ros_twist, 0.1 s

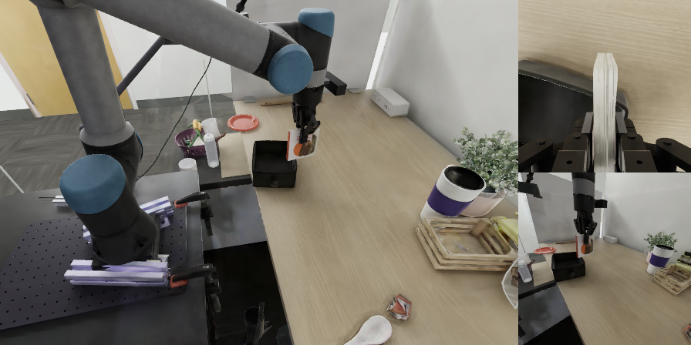R 502 120 172, 0 0 -100, 9 -100 0, 13. Camera 253 -451 577, 16 73 -67, 98 -22 0

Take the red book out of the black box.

twist: {linear: {x: 0.055, y: -0.019, z: 0.000}, angular: {x: 0.01, y: 0.02, z: 0.39}}
gripper: {position: 0.000}
